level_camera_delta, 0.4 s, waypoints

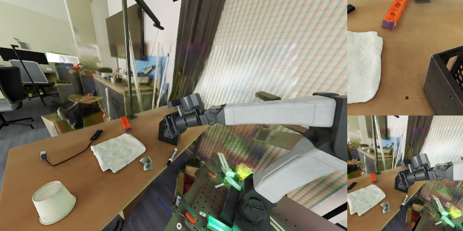R 16 296 406, -63 57 53, 64 0 77, 52. Camera 438, 5 43 90, 99 -12 0

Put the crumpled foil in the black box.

R483534427498519503499
